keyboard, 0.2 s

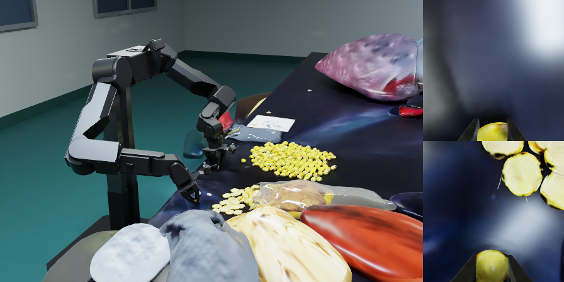R -56 766 1462, 44 89 12, 26 0 -96, 21. L 24 772 1788, 9 99 -7, -62 0 -78, 20. Camera 790, 0 34 94, 100 0 0

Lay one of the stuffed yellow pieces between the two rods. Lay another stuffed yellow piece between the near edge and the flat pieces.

R> d1 r1 x5 L> x4
